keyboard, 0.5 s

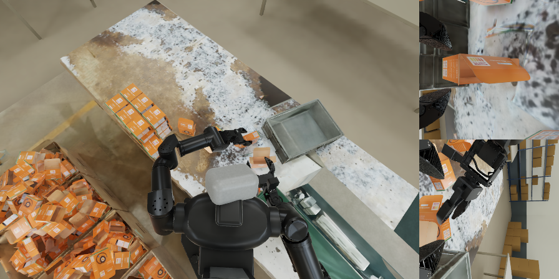R 244 1086 327, -21 22 95, 98 0 21, 92. L 242 1221 509, 68 67 29, -39 -1 92, 63. Camera 1334, -1 93 37, 100 1 0

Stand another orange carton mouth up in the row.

L> d16 f17 w8 x2
